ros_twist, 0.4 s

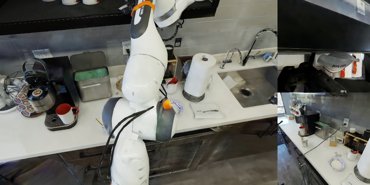R 739 -80 665, 70 58 -42, -64 77 2, 84. Camera -137 -14 1008, 68 -8 -73, -13 -99 -1

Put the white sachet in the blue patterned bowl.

twist: {linear: {x: 0.000, y: 0.000, z: 0.001}, angular: {x: -0.01, y: 0.00, z: 0.00}}
gripper: {position: 0.024}
